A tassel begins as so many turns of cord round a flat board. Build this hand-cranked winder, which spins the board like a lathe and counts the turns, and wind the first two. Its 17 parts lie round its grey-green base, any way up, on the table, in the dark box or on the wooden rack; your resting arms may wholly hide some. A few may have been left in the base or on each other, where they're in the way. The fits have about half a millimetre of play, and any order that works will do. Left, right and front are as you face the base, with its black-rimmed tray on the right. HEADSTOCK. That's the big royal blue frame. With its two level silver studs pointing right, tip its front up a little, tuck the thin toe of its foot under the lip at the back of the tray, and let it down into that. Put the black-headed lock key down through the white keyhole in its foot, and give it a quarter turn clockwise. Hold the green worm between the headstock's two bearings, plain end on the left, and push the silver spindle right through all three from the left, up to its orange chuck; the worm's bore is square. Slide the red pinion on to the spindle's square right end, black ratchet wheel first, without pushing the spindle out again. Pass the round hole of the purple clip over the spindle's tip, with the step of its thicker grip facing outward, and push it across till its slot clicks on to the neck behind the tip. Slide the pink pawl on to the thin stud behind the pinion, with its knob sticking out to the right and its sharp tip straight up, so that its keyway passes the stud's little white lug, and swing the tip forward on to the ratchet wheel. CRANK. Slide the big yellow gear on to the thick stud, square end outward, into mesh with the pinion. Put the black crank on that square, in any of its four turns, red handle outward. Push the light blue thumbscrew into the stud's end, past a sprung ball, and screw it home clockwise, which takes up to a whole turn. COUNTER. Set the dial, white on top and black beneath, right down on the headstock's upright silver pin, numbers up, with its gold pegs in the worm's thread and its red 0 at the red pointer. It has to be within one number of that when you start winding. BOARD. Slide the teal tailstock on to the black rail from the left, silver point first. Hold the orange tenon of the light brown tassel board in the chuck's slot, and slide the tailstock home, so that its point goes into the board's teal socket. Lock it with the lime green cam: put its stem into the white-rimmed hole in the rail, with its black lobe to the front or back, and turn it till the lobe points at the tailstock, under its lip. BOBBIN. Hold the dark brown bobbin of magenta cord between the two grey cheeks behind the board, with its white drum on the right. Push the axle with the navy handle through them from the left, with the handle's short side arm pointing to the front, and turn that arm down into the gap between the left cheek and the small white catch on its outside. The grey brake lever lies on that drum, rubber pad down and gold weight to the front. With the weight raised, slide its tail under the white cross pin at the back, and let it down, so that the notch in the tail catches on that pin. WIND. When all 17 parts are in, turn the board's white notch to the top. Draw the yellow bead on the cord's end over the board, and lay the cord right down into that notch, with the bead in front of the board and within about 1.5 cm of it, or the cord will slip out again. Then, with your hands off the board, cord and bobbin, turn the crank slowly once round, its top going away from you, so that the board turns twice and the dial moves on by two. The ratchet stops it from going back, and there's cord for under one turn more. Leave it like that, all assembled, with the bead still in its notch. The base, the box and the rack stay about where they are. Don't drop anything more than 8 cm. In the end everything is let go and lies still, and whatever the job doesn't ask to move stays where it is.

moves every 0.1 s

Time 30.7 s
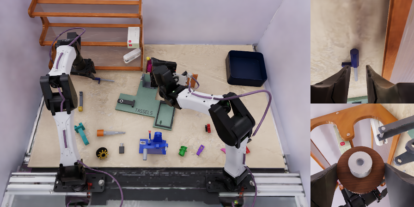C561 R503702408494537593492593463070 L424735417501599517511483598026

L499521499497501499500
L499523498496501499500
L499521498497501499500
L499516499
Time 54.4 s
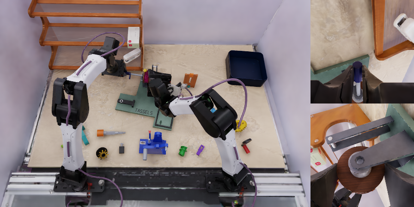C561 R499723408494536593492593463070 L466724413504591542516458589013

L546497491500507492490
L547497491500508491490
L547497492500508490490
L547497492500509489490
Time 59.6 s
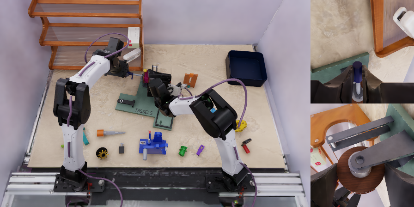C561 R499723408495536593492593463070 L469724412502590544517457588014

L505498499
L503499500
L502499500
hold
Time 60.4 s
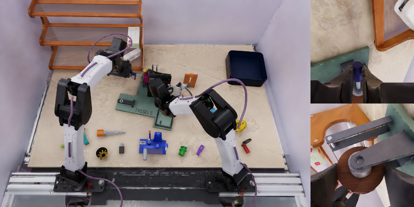C561 R499723408494537593492593463070 L472723411505590543518456588014

L491502502
L491501503
L491501503
L495501502
L500501500
L506501499
L508501499
L511501498
L514501497
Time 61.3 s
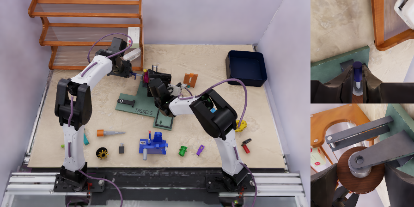C561 R499723408494537593492593463070 L473723411505590544519456588014

L515502497
L517502497
L517502497499500500490
L518502497
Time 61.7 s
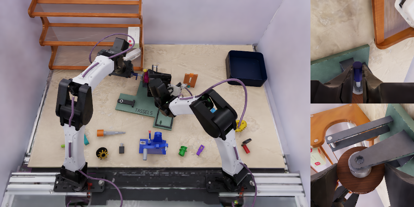C561 R499723408494536593492593463070 L474722411503590543519457588014

L518502497
L518502497
L518502497
L518502497
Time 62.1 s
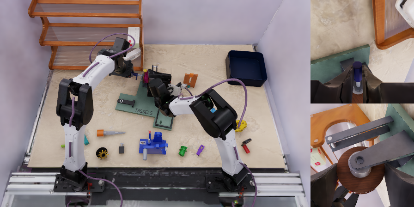C561 R499723408494537593492593463070 L474722411502590543518457589014

L518502498
L517502498
L517502498501502497490
L517502498501502497490
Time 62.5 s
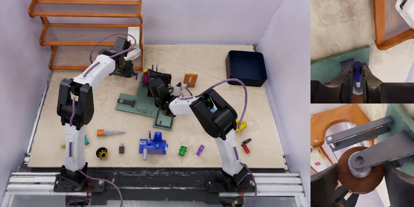C561 R499723408494537593492593463070 L474722411501590543518458589014

L517502498501502497490
L517502498501502497490
L517502498501502497490
L517502498501502497490
L516502498501502497490
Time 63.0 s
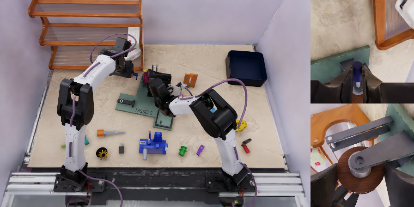C561 R499723408494537593492593463070 L474722411500590543518458589014

L516502498501502496490
L516502498501502496490
L516502498501502496490
L515502499501503496490
L513502499500504495490
L511502500500504495490
L509502500500504494490
L506502500500504494490
L504502501500505493490
L501503501500504493490
L499503502500504493490
L498502501500504493490
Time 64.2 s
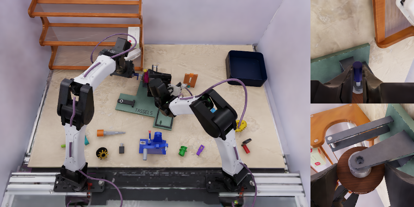C561 R499723408494537593492593463070 L476723411503590543519457588014

L495502501500503495490
L493502502500502496490
L492502502500501497490
L491502502
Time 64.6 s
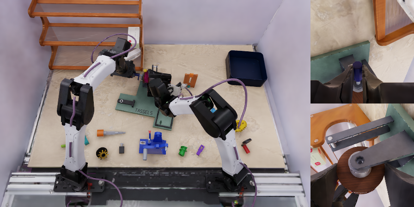C561 R499723408494536593492593463070 L476723410506590543519457588014

L491502502
L491502502
L491501502
L491501502
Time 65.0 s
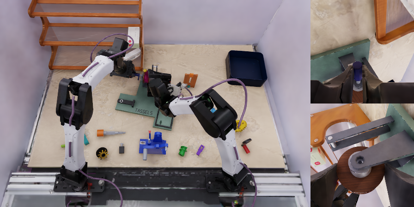C561 R499723408494536593493593463070 L477723411511590542518457588014

L491501501501499503490
L491500501501498504490
L492500501501498504490
L493500501500499504490
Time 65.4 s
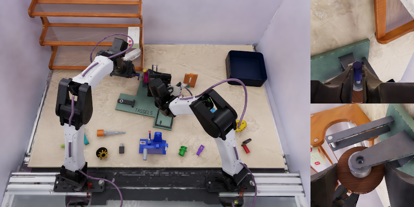C561 R499723408494536593493593463070 L477723411512590542519456588013

L493500501500499504490
L494500500500499503490
L495500500500499503490
L495500500500499503490
L495500500500499503490
L495500500500499503490
L495500500
L496500500
L496501499
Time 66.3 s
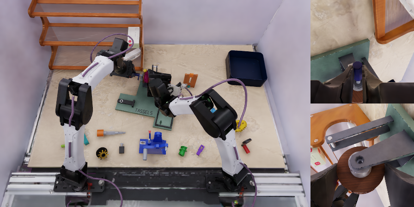C561 R499723408494536593492593463070 L477723411511590543519456588013

L496501499
L497501500
L497501499
L497501500
L498501500
L498500500
L498500500
L498501500
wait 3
L501500500500500499490
L504500500499500498490
L506500499
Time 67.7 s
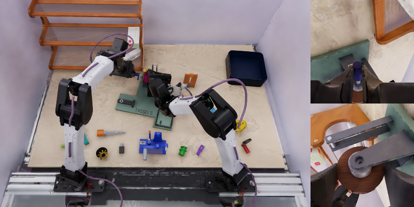C561 R499723408494537593492593463070 L476723411510590543519456588013

L508500499499501497490
L509500498499501496490
L511500498499502495490
L513500498499502494490
L515500497499503494490
L516500497498503493490
L517501496498503493490
L516501496498503493490
L517501497498503493490
L516501497498503493490
L515501497498503493490
L515501497498503493490
L515501497498503493490
L515501497498503493490
L513501497498502494490
L512501497498502494490
L512501497498502494490
L512501497498502494490
L512501498498502495490
L511500498499502495490
L510500498499502496490
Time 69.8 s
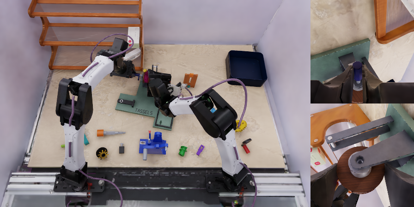C561 R499723408494536593492593463070 L477723410512590542518457588013

L509500498500502497490
L506500499
L504500500
L504500500
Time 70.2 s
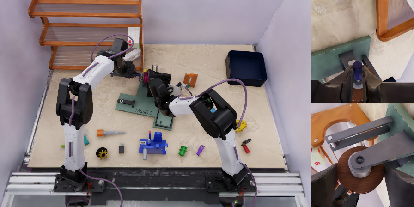C561 R499723408494536593492593463070 L478723410514590541518457588014

L503500500
L503500500
L503500500
L503500500
L502500500
L502500500
L502500500
L502500500
L502500500
hold
hold
L503500499
L505500499
L507500499500500499490
L508500498
L510500498
L512500497500501499490
L512500497
L511500498
L511500498
L511500498
L511500498
L511500498
L511500498
L511500498
L511500498
L511500498
L511500498
L511500498
L511500498
L509500498
L507500499
L505500499
L503500499
L501500500
L499500500
hold
hold
hold
hold
L500500499
L501500499
L503500499
L504500499
L505500498
L507500498
L507500498
L507500498
L506500498
L507500498
L506500498
L506500498
L506500498
L506500498
L506500498
L506500498
L506500498
L506500498
L506500498
L504500499
L502500499
L500500499
L498500500
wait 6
L500501499
L500501499
L501501498
L501500497
L501500498
